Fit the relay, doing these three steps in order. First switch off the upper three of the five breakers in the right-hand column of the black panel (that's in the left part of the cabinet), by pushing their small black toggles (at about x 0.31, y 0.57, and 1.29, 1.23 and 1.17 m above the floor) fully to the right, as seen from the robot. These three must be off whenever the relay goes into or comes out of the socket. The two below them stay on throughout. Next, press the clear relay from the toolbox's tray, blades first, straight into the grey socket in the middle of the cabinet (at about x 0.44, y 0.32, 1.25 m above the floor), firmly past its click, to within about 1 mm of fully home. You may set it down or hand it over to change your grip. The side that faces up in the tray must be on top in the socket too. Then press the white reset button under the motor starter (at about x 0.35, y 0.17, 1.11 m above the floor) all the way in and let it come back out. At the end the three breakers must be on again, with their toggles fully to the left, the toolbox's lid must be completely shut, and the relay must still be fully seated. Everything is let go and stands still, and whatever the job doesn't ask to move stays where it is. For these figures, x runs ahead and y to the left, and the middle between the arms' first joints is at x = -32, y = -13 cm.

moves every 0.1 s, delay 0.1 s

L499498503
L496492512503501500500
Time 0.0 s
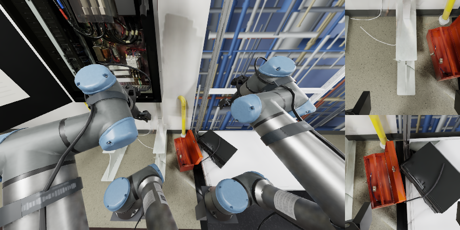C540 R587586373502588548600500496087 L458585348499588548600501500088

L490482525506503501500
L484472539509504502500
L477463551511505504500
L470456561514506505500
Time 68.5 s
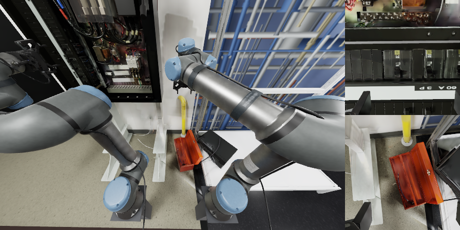C540 R524584415507594532599497488087 L333519416502500600501600500087

R499607550494495497500
R507618547493495498500
R516627541492495498500
R526634532492495499500
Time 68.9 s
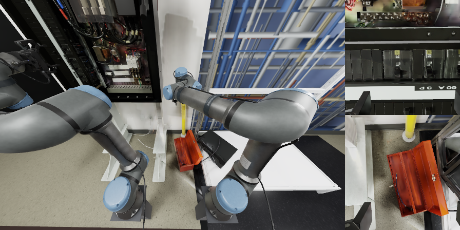C540 R525629435508597524600493495087 L333519416502500600501600500087

R534637522493495499500
R541638510493495499500
R547636498493495500500
R552631485492494501500
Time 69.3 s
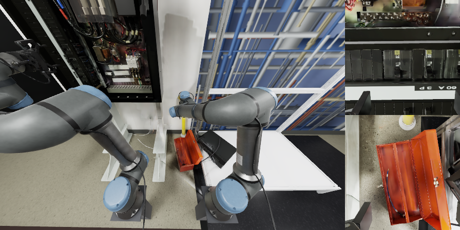C540 R536672440508598517600492502087 L333519416502500600501600500087

R554624474493494501500
R554614464493495501500
R552604456494495501500
R550592450494496502500
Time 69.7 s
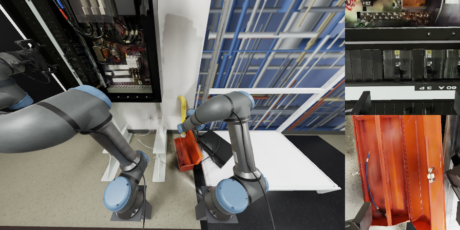C540 R557721429505600508599494510087 L333519416502500600501600500087

R546581446495496503500
R540568446495497503500
R534556449496496502500
R528544454497497502500
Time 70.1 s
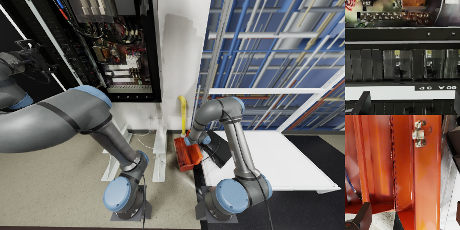C540 R571745412502600503599498514087 L333519416502500600501600500087

R522534461498498502500
R516524470498499502500
R509514482
R505506492
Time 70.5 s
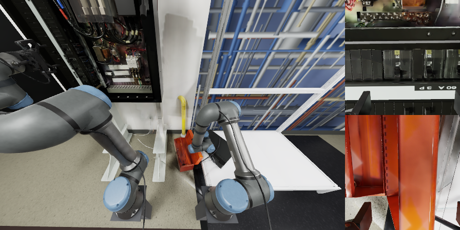C540 R579757398500600500598500517087 L333519416502500600501600500087

R501502498
hold
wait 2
R500506500500500500493
R500512500500500500493
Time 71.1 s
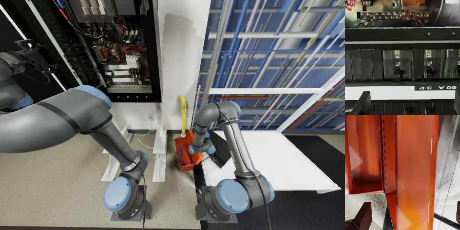C540 R579757398500600500598500517087 L333519416502500600501600500087

R500516500500500500493
R500517500
R500516500
R500517500
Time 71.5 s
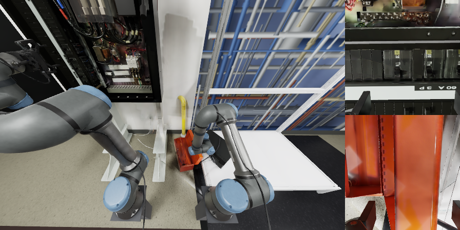C540 R579763398500600500598500517080 L333519416502500600501600500087

R500515500
R500515500
R497510500500500499500
R495508500
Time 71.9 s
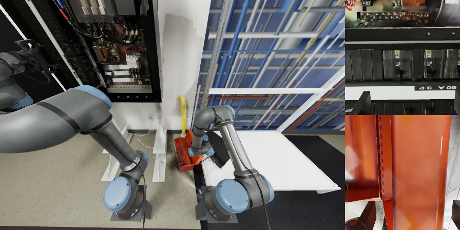C540 R579768398500600500598500517080 L333519416502500600501600500087

R492503499500500497500
R490501498
R487497497501500496500
R485496498501500497500
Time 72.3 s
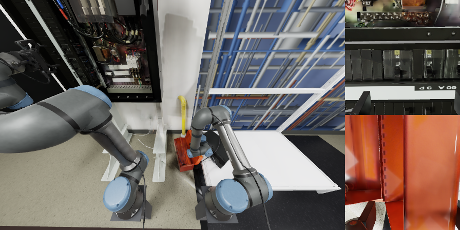C540 R576769397503600500598497517080 L333519416502500600501600500087

R484495498501499496500
R484495499501500496500
R484495498501500495490
R484496498501500495490
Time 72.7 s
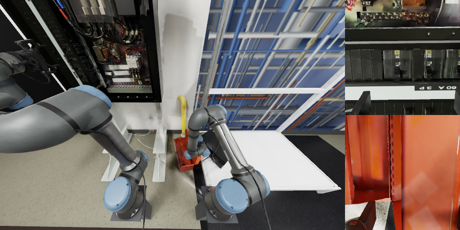C540 R571768396508600501598492518079 L333519416502500600501600500087

R484497498501499494491
R484497498501500494500
R484497498501500494500
R484497498501500494500
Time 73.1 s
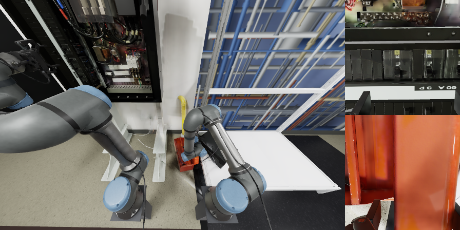C540 R565767395516599502597484517070 L333519416502500600501600500087

R484497498502500494500
R484497498502500493500
R484499498502500493500
R484500498501500493500
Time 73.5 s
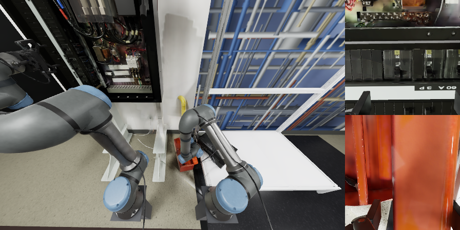C540 R560767394523597504596477517070 L333519416502500600501600500087

R484503499501500493500
R485505498501500492500
R486506498502500491500
R486506497502500491500
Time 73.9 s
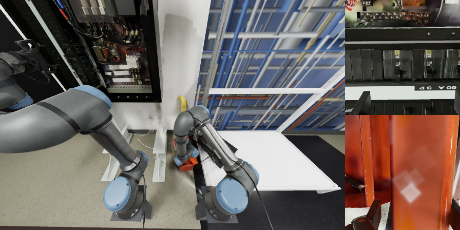C540 R553768393533594506593466517070 L333519416502500600501600500087

R486507497502500491508
R486507497501500491508
R487508498502500491507
R488509498502500491500
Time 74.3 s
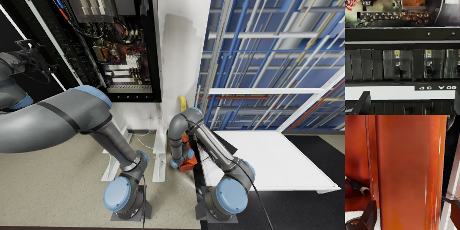C540 R548770392544590508588455516078 L333519416502500600501600500087

R489511498502500490500
R490511498501500490500
R490511498501500490509
R490511498502500490509
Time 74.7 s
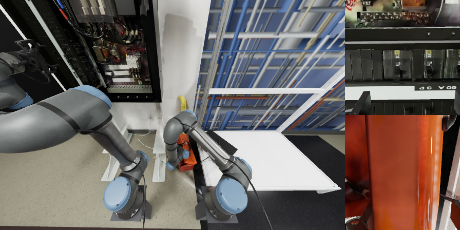C540 R545774392554583509582445515079 L333519416502500600501600500087

R490512498502500490509
R491512499502500490500
R492513499502500490500
R493513499502500490500
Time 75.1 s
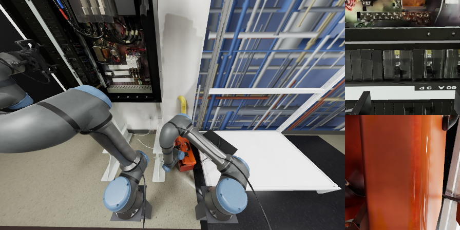C540 R541778391563577511576436513087 L333519416502500600501600500087

R493513498502499491500
R493513498501500491500
R492513498501500491500
R492513499501500490500
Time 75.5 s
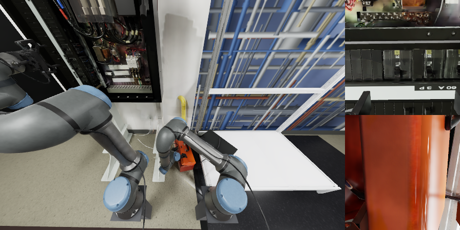C540 R539783391572569513568427512087 L333519416502500600501600500087

R492513499502499490500
R492513499502500490500
R492510498502500494500
R492507499
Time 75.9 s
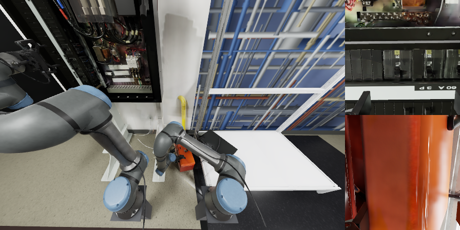C540 R535788390580559514558419510087 L333519416502500600501600500087

R492505498
R492506499
R491504498
R490503498
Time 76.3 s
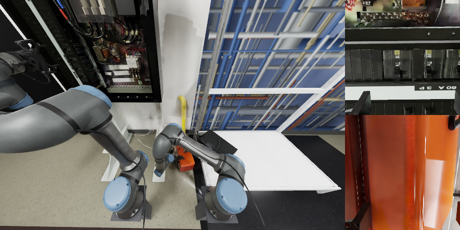C540 R533790390580559514558419510087 L333519416502500600501600500087

R490498498
R492496498
R494476499498500507500
R494459500497500514500
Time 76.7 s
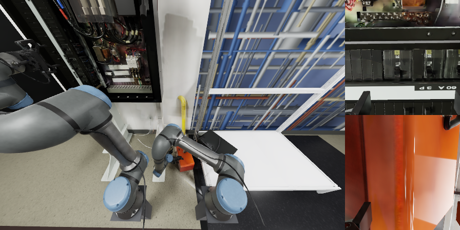C540 R530789389580559514558419510087 L333519416502500600501600500087

R496445500496500519500
R497445501497500519500
R498464501498500513500
R499484501499500506500
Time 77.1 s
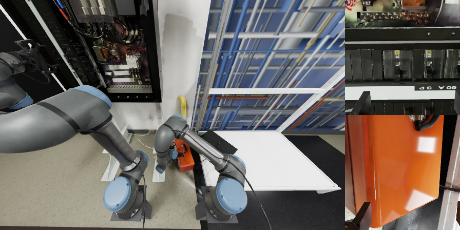C540 R529772389565575511574434514087 L333519416502500600501600500087

hold
hold
hold
hold
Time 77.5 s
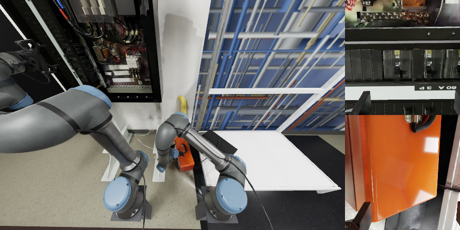C540 R528770389563577511576436514087 L333519416502500600501600500087

hold
hold
hold
hold
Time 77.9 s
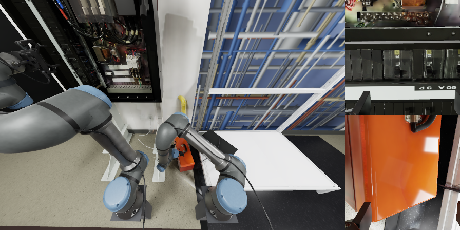C540 R528770389563577511575436514087 L333519416502500600501600500087

hold
hold
hold
hold
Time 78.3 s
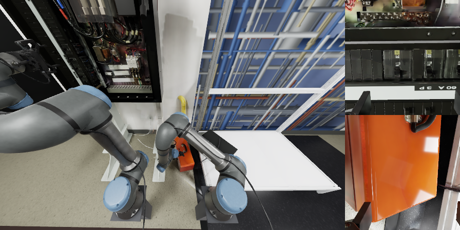C540 R528770389563577511575436514087 L333519416502500600501600500087

hold
hold
hold
hold
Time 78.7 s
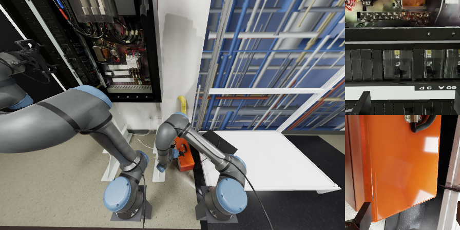C540 R528770389563577511575436514087 L333519416502500600501600500087

done
